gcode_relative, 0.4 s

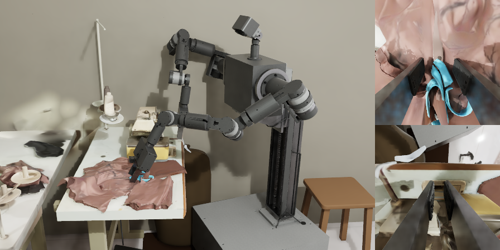R 329 -149 81, 13 -4 -99, 31 95 0, 13. L 640 124 36, 48 -10 -87, -7 -100 7, 44. Camera 950 1679 845, -32 -88 -34, -94 34 0

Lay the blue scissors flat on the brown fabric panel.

T1 G91 G1 X0.0 Y0.0 Z0.0 A0.0 B0.0 C0.0 S11.9
T2 G91 G1 X0.5 Y0.1 Z-2.9 A0.0 B0.0 C0.0 S35.5
